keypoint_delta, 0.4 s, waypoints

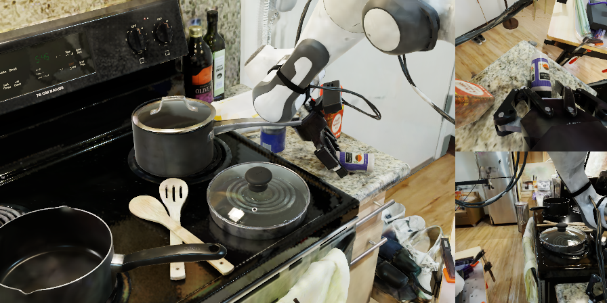R 277 808 1240, 63 77 -12, -13 -5 -99, 66. Camera 821, 0 53 85, 100 -1 0

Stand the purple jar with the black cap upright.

R502486498497491458511502565
